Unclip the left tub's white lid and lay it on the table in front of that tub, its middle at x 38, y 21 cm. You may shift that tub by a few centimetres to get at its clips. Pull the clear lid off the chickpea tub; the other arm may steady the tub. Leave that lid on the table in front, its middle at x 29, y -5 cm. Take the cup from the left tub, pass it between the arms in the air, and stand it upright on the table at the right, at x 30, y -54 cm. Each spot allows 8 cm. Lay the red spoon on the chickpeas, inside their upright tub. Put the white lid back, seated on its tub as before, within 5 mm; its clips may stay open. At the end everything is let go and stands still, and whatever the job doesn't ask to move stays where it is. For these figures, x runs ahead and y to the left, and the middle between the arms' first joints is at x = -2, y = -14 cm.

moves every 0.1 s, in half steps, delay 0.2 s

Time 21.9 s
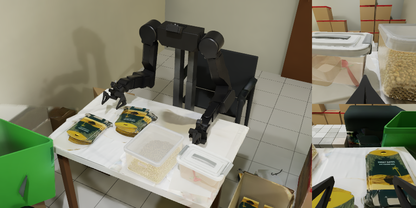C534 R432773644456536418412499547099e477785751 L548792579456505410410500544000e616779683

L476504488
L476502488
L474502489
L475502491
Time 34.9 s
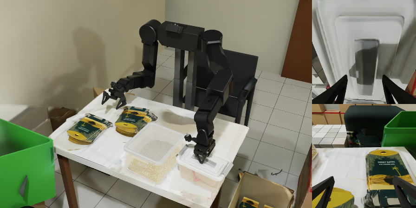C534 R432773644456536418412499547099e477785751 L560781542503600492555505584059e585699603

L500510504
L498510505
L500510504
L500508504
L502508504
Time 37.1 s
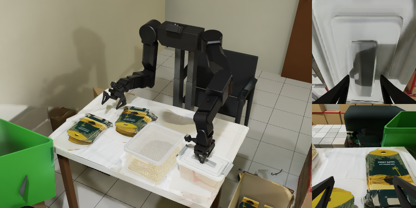C534 R432773644456536418412499547099e477785751 L560782543505600493555503584047e584699603

L501500497497500499484
L503500501500500500484
L501500502501500502484
L503500501501500502492
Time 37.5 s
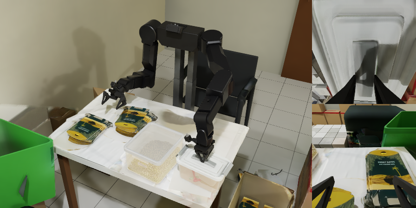C534 R432773644456536418412499547099e477785751 L560782542504600492555505583029e584699603

L499500503500500500492
L498490496500500500492
L495480494499500503490
L498468488495498503490
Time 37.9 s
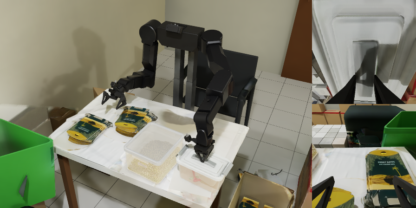C534 R432773644456536418412499547099e477785751 L559782542503600492555505583029e584699603

L495454482493498504490
L496438484489500508490
L503420485484500513490
L522424507480500517490
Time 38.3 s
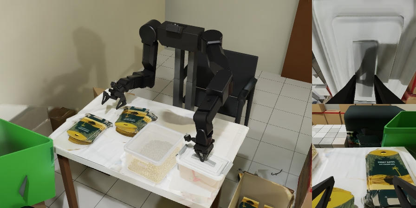C534 R432773644456536418412499547099e477785751 L559780543505599491555505583029e590699604

L535438529475500518490e658498534
L523468531486504516490e610498528
L532486540488506504490
L515482546486502507490
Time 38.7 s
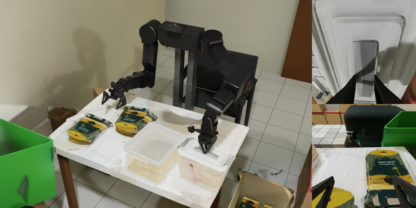C534 R432773644456536418412499547099e477785751 L566772548495598481553519583029e610699608

L510480549488506511490
L533480541491502505490
L528478549493500504490
L521480561494502505490
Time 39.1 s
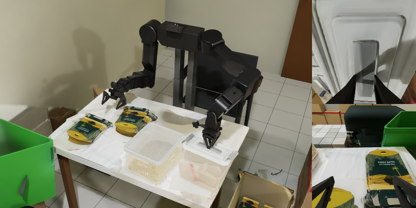C534 R432773644456536418412499547099e477785751 L570773557493597476553524581029e625701614

L515482537493502504490
L519482535493502504490
L516480544491500505490
L529484564495502503490
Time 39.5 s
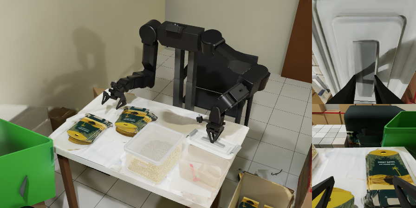C534 R432773644456536418412499547099e477785751 L574773567492596474553527581029e635701620

L525486539
L513504529500500500490
L509526529504500498490
L513538538507502496490
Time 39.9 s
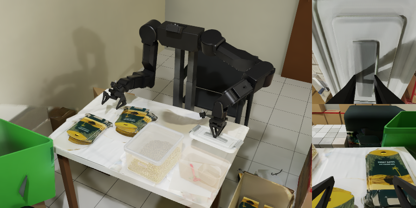C534 R432773644456536418412499547099e477785751 L578774577491596473552527581029e641700625

L513550520508500494490
L508552494509498491490
L502562483511496490490
L490540481506498495490
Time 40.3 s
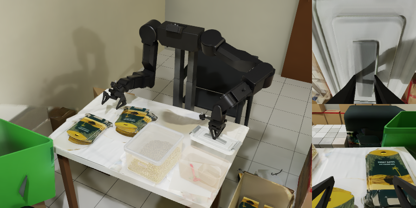C534 R432773644456536418412499547099e477785751 L581785584496598482554518582029e640703624

L493540483506498495490
L498544479506498495490
L500552482507498492490
L492542489508500494490
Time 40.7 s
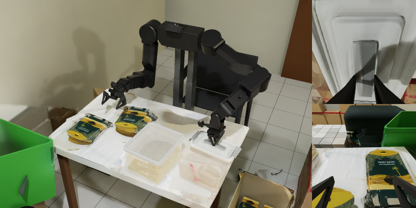C534 R432773644456536418412499547099e477785751 L581796583500599489555509583029e634708620

L495518482
L497512477e489516497
L500512482e494516501
L493514486
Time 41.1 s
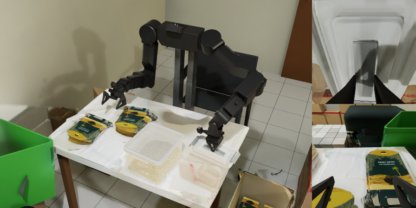C534 R432773644456536418412499547099e477785751 L581804583505600493556503583029e629712618

L488506481
L487502480495498503490
L491504482
L492506484
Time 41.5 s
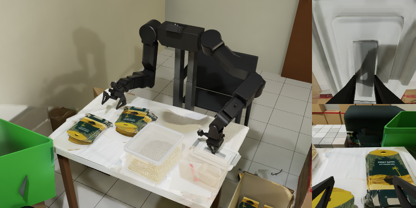C534 R432773644456536418412499547099e477785751 L581808584504600494555502583029e628715618

L491504482
L492498484
L492496484
L492494484
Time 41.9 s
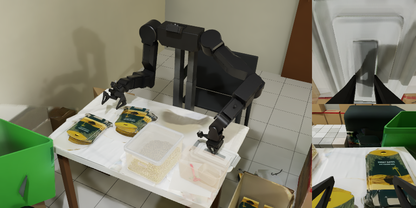C534 R432773644456536418412499547099e477785751 L581810583504600494555503583029e628716618

L492494484
L492494484
L493494486
L493494488
L494494489
L493494490
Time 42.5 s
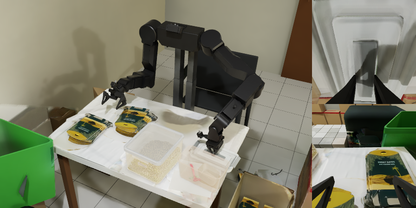C534 R432773644456536418412499547099e477785751 L581810583504600494555503583029e627716618

L495494491
L495494494
L497494495
L498496496
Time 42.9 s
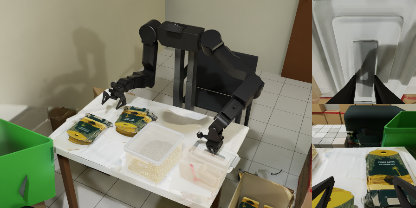C534 R432773644456536418412499547099e477785751 L580810582504600493555503584029e627716618

L500496496
L501496497
hold
hold
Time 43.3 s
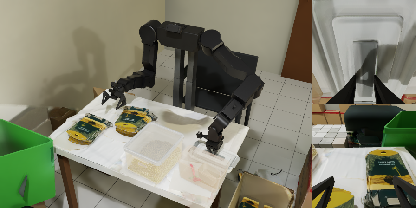C534 R432773644456536418412499547099e477785751 L580810582504600493555504583029e627716617

hold
L500498500500500500517
L502498499500500500517
L500498500500500500513
hold
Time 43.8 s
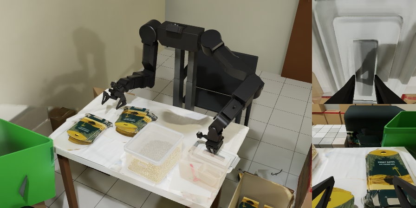C534 R432773644456536418412499547099e477785751 L580809582503600492555504583043e627716617

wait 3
L498458510488500507500
L493416517473500514500
L485404528470502520500
L477422534472502519500
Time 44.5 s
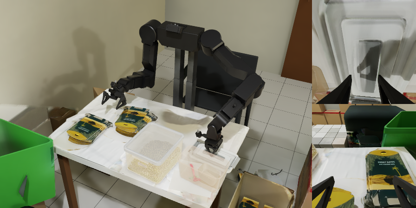C534 R432773644456536418412499547099e477785751 L578801581499598482554515583044e631713620

L455456544474508520500
L446472544476510524500
L452482539475508522500
L460482532474504520500
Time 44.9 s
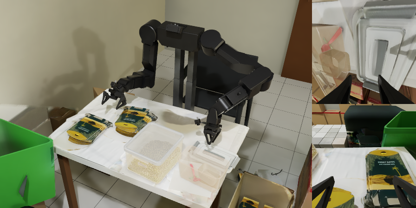C534 R432773644456536418412499547099e477785751 L570789584484591461550542576044e641709626

L453486536477504521500
L449486536475506522500
L449488536475506522500
L445488538477506521500
